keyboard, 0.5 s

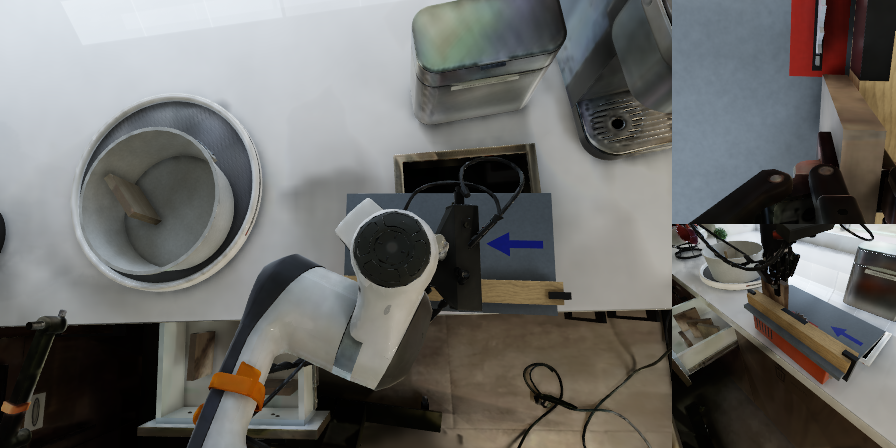R -4 719 55, 2 100 2, -3 2 -100, 17. Camera 881, -16 97 18, 99 16 0

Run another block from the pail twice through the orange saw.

> a12 x17
